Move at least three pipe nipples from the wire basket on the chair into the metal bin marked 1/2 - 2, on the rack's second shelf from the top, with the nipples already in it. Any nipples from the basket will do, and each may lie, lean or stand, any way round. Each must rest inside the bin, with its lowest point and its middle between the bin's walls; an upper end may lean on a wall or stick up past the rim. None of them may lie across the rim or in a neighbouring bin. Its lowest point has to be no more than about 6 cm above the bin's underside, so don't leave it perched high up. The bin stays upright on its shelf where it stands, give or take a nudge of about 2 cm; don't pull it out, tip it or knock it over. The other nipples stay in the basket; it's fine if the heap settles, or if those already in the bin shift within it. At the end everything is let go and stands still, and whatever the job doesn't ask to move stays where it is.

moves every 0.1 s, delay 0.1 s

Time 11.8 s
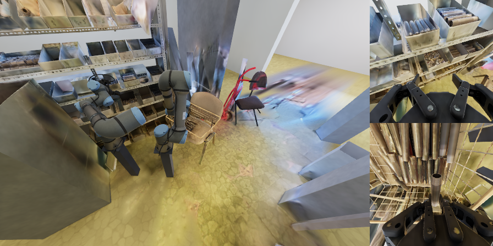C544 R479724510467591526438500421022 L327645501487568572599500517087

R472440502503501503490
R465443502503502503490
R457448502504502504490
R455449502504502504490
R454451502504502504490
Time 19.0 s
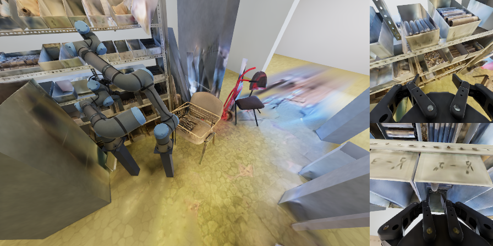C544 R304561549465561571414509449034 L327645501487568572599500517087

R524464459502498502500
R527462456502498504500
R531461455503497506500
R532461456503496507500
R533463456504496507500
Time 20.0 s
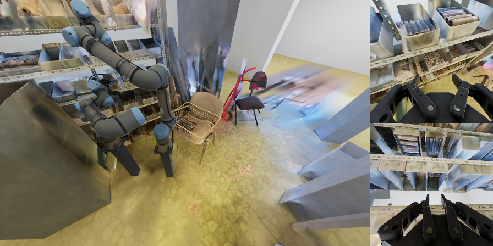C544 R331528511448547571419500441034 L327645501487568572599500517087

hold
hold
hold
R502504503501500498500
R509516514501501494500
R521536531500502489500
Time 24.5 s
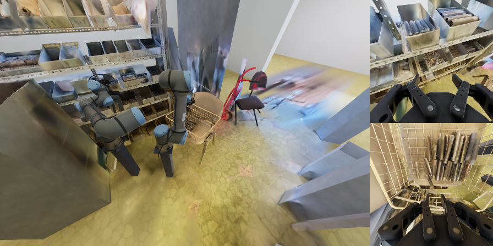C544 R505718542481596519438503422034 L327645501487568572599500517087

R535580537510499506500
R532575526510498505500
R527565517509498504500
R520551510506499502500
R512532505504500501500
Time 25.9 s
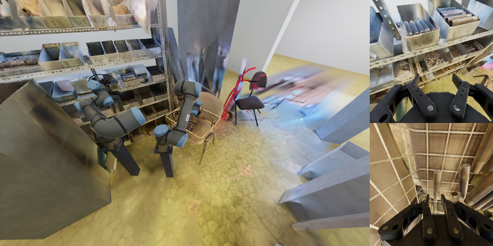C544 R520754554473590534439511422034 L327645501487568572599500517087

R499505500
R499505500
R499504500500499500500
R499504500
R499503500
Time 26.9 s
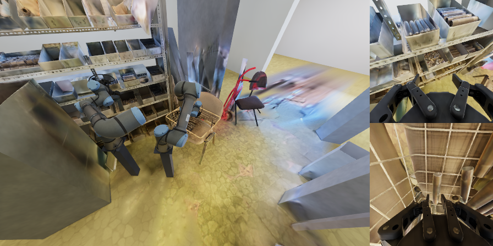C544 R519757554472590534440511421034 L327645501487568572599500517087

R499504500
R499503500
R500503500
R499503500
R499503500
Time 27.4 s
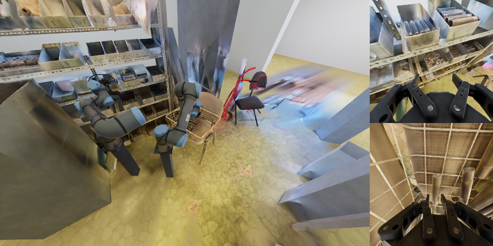C544 R519758554472590533440511421034 L327645501487568572599500517087

hold
hold
hold
hold
R500500500500500500467
R500500500500500500467
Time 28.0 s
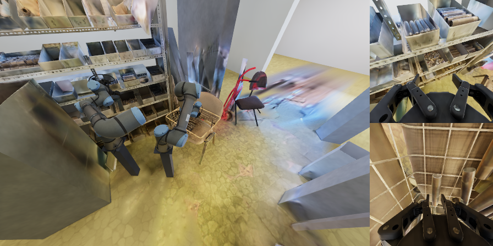C544 R519759554472590533440511421033 L327645501487568572599500517087

R500500500500500500467
R500500500500500500481
R500500500500500500481
R500500500500500500481
R500492500
R500485500
R500469500
R500459500
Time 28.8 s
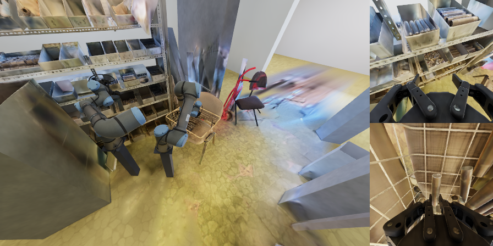C544 R519755554472590533440511421019 L327645501487568572599500517087

R500443500
R500436500
R497431500
R494432499
R483436496501500502490
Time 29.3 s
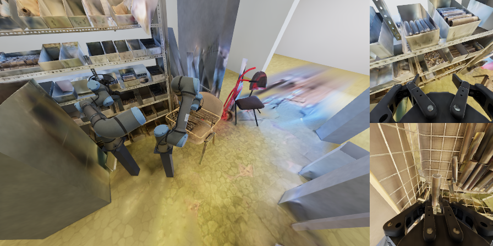C544 R518727554472590533440511421019 L327645501487568572599500517087

R475439494
R462446491502501504490
R455450490503502503490
R450455488503502504490
R449455488503502504490
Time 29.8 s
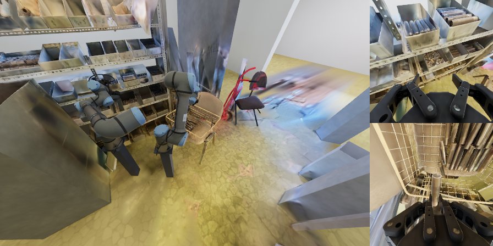C544 R502703550469588537438510422019 L327645501487568572599500517087

R449456488503502505490
R448457488503502505490
R448458489503502504490
R448458488503502504490
R449457488504502504490
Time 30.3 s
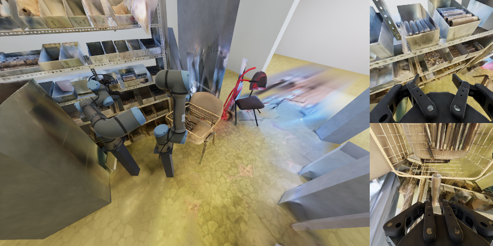C544 R478684545464584541435509425019 L327645501487568572599500517087

R449457488504501504490
R449457488503501504490
R449458488503502504490
R449458487503502505490
R449458488503502504490
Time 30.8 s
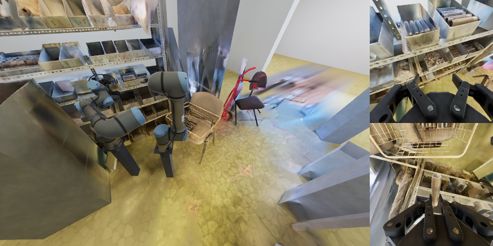C544 R455665539459579547432508427019 L327645501487568572599500517087

R449458488503502504490
R449459488503502504490
R449459487503502505490
R449458487503502504490
R449458487503502504490
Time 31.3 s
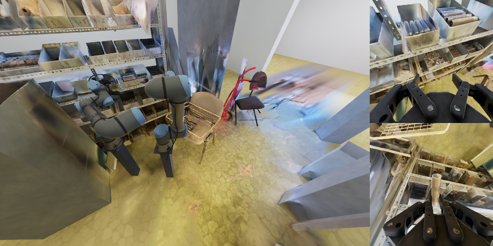C544 R431646534455573551429506429019 L327645501487568572599500517087

R449457488503502504490
R449457489503502505490
R449457488503502505490
R449457488504502504490
R449457488504502504490
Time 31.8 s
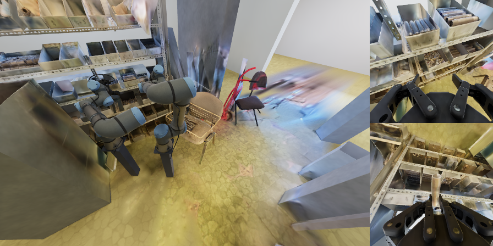C544 R407627528452568556427505432019 L327645501487568572599500517087

R449457488503502504490
R450457488503501505490
R450457488503501505490
R450457488503502504490
R449457488503502504490
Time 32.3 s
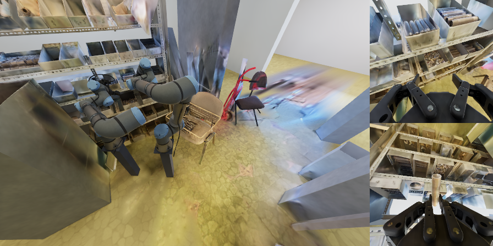C544 R384608523449562560425503434019 L327645501487568572599500517087

R449457488503502504490
R449459489503502505490
R449458489503502505490
R449459491504502505490
R449459492505503504490
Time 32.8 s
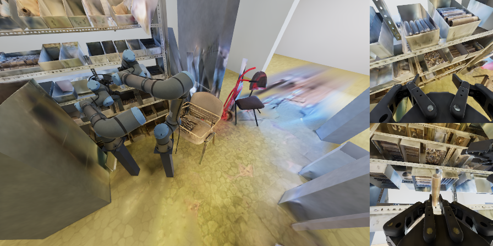C544 R360589518447555565423500436019 L327645501487568572599500517087

R447460495506504504490
R447460497506504505490
R446461500507504506490
R446460501507504506490
R446460505508505505490
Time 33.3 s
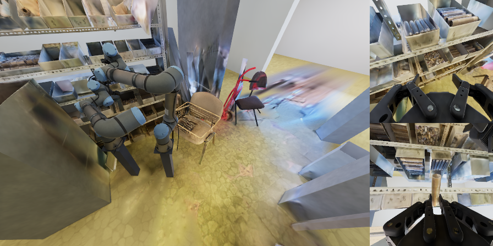C544 R336571516447543573419500441019 L327645501487568572599500517087

R448460508507505505490
R452460519507504505490
R456459527507503505490
R463460538507503505490
R467462543507503504490
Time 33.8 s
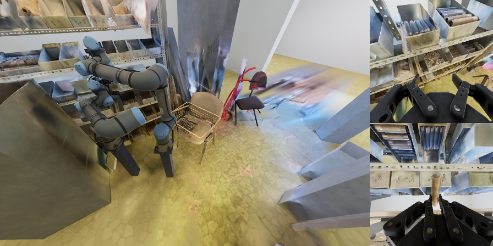C544 R314552525449531580416500446019 L327645501487568572599500517087

R475469541506502503490
R480474534505501502490
R487482524503501502490
R490486519
R495494510
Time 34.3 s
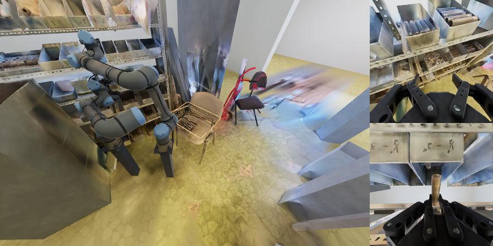C544 R304541540450523583414500448019 L327645501487568572599500517087

R499497505
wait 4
R498501501
R492507504496499499490
R485515509491498497490
R480525513486498495490
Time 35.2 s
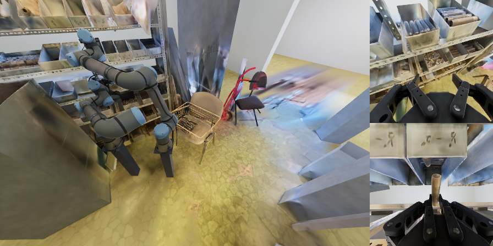C544 R302543542449528581415499447019 L327645501487568572599500517087

R480532514483498494490
R482537513481499494490
R487538511480499495490
R492536508482500495490
R497530505485501496490
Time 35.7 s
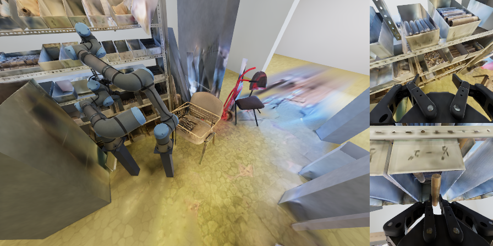C544 R295558547451554568416491447019 L327645501487568572599500517087

R499520503490501497490
R500510502495501499490
R500504501
hold
hold
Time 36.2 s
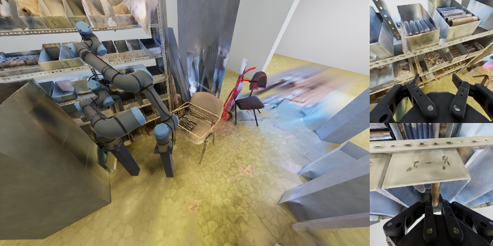C544 R294564548453561564415489448019 L327645501487568572599500517087

hold
hold
R500499500500500500514
R500499500500500500514
R500499500500500500514
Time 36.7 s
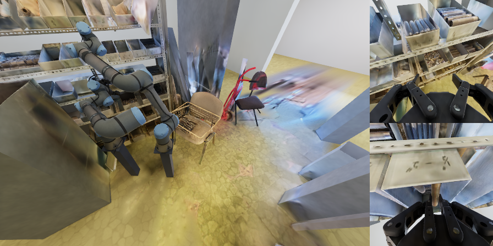C544 R295563548453561564415489449025 L327645501487568572599500517087

R499501500500500500509
R503496495
R507491490
R514482480
R519475474
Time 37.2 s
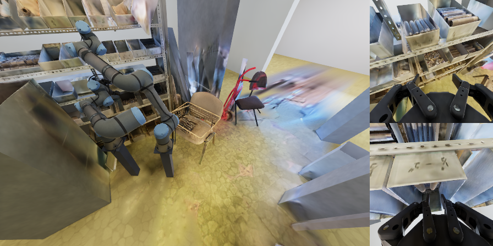C544 R297561545453561564415489449033 L327645501487568572599500517087

R525470468502499500500
R529468467503499500500
R532467466505498500500
R534467467506498500500
R535468468507497500500
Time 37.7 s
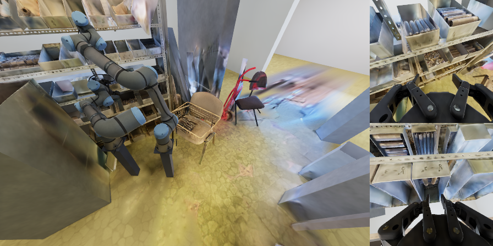C544 R310547531452558566416492446033 L327645501487568572599500517087

R535469468507497500500
R535469468507497500500
R535469468507497500500
R535468468507497500500
R534469468507497501500
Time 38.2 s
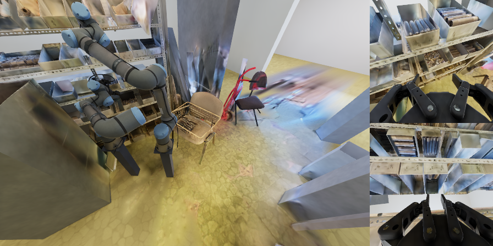C544 R326533516449550570418498442033 L327645501487568572599500517087

R522480479505499501500
R510491491
hold
hold
hold
